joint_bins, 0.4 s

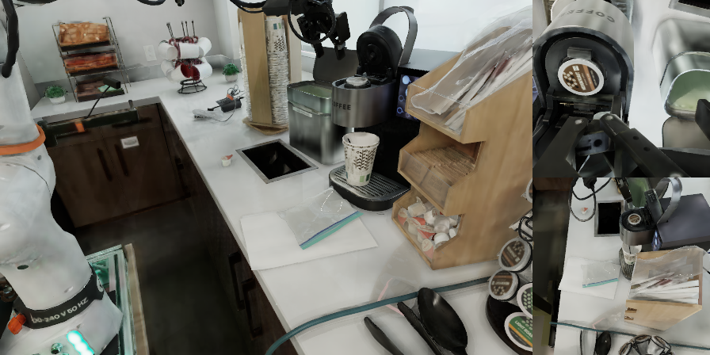R joints -1 9 15 -91 -6 121 6, 688 140 350, 36 4 -93, -14 99 -2, 66. Camera 206 -541 486, 33 80 -49, 90 -42 -9

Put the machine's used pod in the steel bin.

118 128 120 127 135 128 114 200
